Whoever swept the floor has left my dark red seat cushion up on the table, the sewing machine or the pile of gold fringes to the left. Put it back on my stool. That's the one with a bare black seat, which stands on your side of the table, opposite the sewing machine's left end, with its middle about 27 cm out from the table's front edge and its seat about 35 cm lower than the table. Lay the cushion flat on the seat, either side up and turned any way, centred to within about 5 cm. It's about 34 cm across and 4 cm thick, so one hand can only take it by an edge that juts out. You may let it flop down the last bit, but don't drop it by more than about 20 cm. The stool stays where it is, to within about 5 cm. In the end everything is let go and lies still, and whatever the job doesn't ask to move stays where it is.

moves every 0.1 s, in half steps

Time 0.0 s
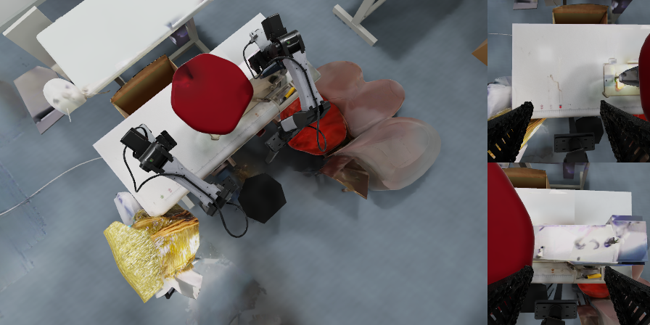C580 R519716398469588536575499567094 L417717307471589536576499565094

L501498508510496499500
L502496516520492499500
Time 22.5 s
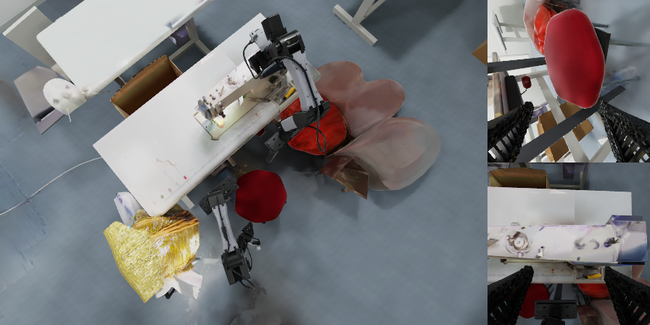C580 R519716398469588536575499567094 L511846218533555576474583451093

L495506493494494499500
L495506491494494499500
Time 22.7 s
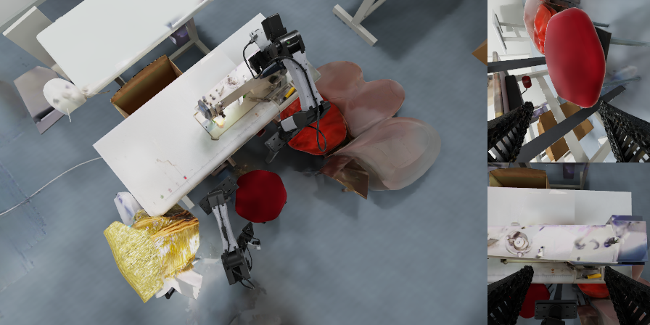C580 R519716398469588536575499567094 L511846218533555577474583451093

L497506491494496499500
L499506492494496497500
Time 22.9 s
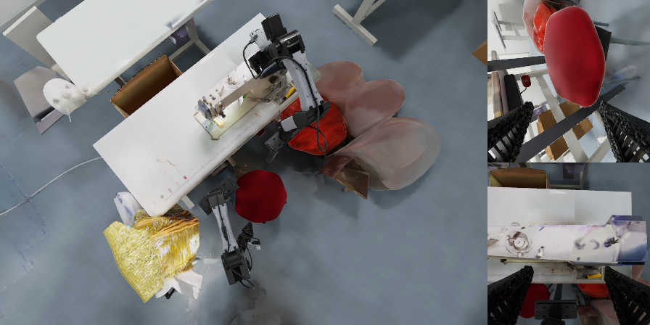C580 R519716398469588536575499567094 L510846218532555577475583451093

L499506492494498497500
L501506492
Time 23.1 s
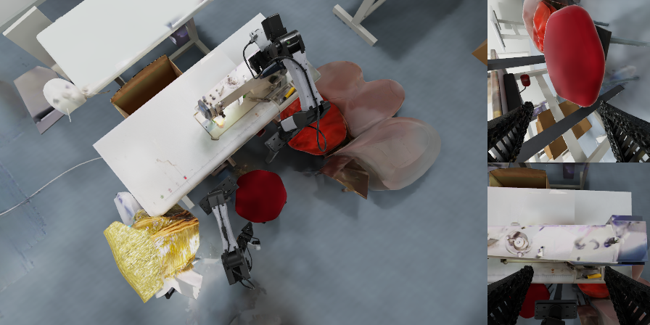C580 R519716398469588536575499567094 L510846218531556577476583450093

L501504492
L503504492
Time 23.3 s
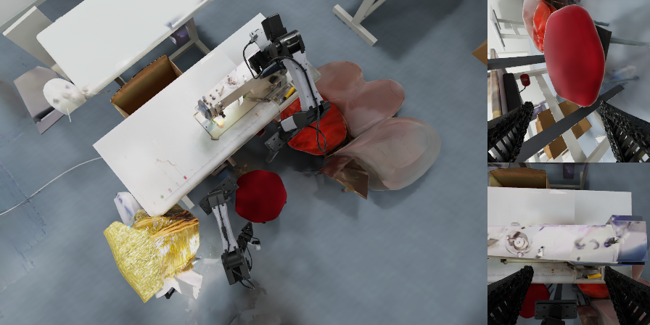C580 R519716398469588536575499567094 L510846218531556577476583450093

L503504492
L503504492
L503504492
L503504492
L503504492
L501504494
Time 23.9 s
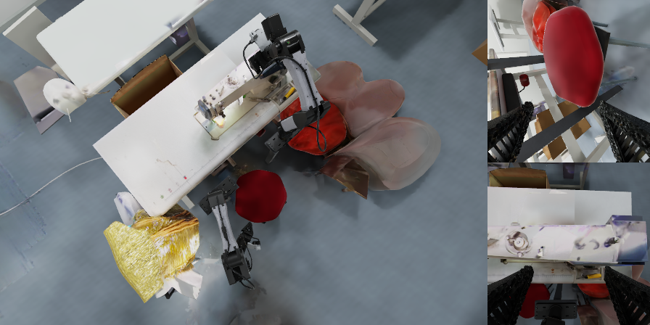C580 R519716398469588536575499567094 L510846218531556577476583449093

L501502496
hold
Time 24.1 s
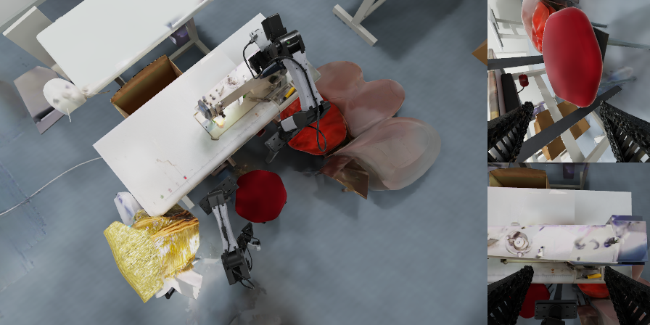C580 R519716398469588536575499567094 L510846217531557576476582448093

hold
hold
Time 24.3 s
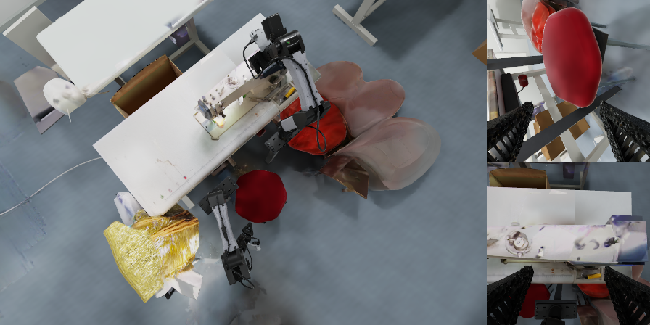C580 R519716398469588536575499567094 L510846217532557576476582448093

hold
hold
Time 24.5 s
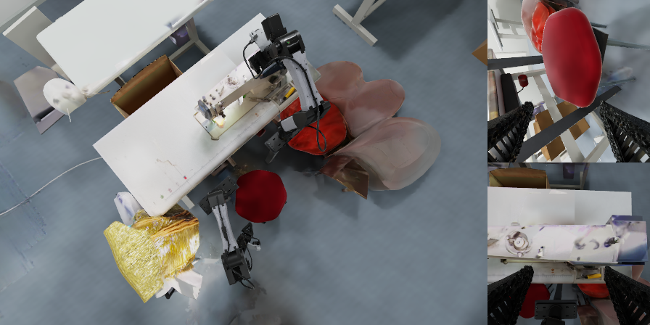C580 R519716398469588536575499567094 L510846217532557576476582448093

hold
hold
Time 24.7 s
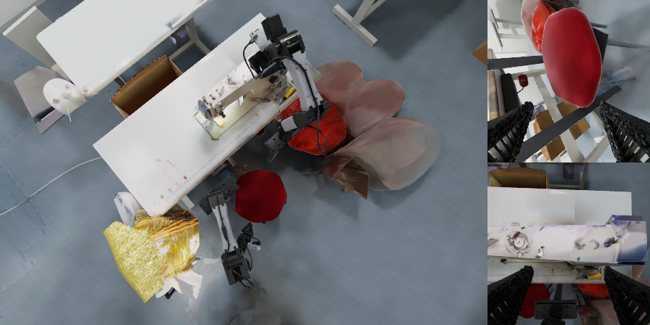C580 R519716398469588536575499567094 L510846217532557576476582448093

hold
hold
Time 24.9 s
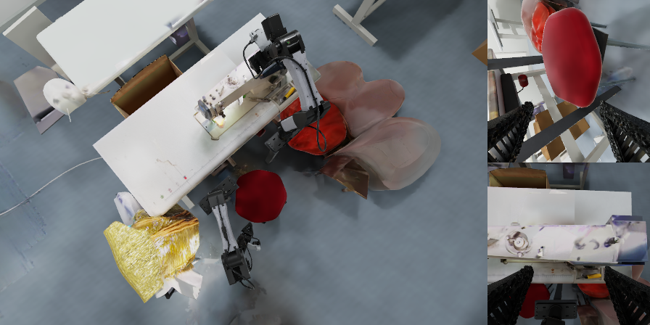C580 R519716398469588536575499567094 L510846217532557576476582448093

hold
hold
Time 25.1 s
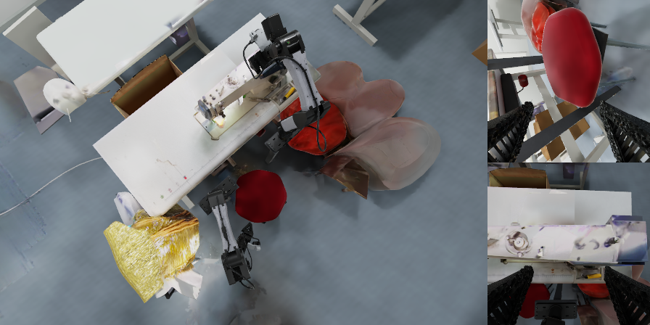C580 R519716398469588536575499567094 L510846217532557576476582448093

hold
hold
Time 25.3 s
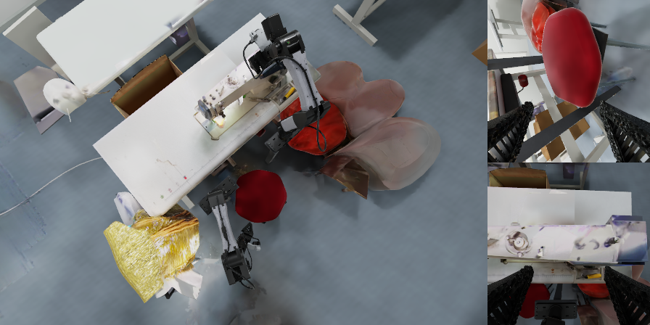C580 R519716398469588536575499567094 L510846217532557576476582448093

done
